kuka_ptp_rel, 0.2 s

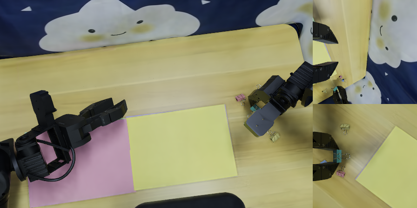R joints -82 -84 104 -133 11 16 73, 323 -289 59, 1 0 -100, 80 60 0, 30. L joints 11 35 13 -133 104 67 26, 362 100 145, 45 -70 -56, -34 -71 62, 46. Camera 156 25 1018, 22 -3 -98, -13 -99 0

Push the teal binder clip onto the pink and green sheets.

R: PTP_REL {A1 0.12, A2 0.73, A3 -0.37, A4 -1.14, A5 -2.84, A6 5.16, A7 -0.89}
R: GRIP(18.8)
L: PTP_REL {A1 0.12, A2 0.02, A3 0.02, A4 0.01, A5 -0.10, A6 -0.11, A7 -0.14}
L: GRIP(46.8)
